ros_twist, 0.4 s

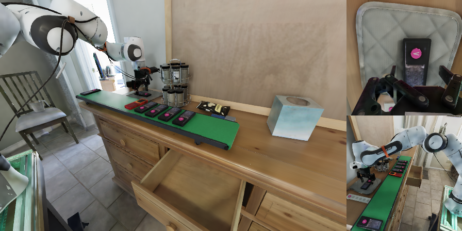R 718 233 28, -1 2 -100, -97 -24 0, 88. Camera 250 -611 335, 59 66 -47, 73 -68 -4

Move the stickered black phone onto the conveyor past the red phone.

twist: {linear: {x: -0.001, y: -0.001, z: -0.028}, angular: {x: 0.00, y: 0.00, z: 0.00}}
gripper: {position: 0.088}
